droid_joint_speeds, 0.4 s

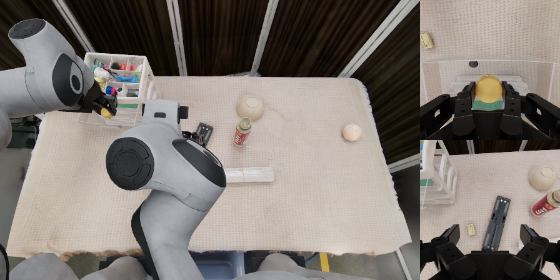R joints 2 -25 42 -148 -12 149 14, 389 52 281, 50 -5 -87, -10 -99 0, 85. L joints -46 3 52 -131 -6 133 151, 517 304 197, 1 -3 -100, 11 99 -3, 37. Camera 144 -36 845, 37 0 -93, -2 -100 -1

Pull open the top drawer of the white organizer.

[0.00, 0.00, 0.00, 0.00, 0.00, 0.00, 0.00, 0.00, 0.02, 0.14, -0.03, -0.03, -0.17, 0.10, 0.13, 1.00]
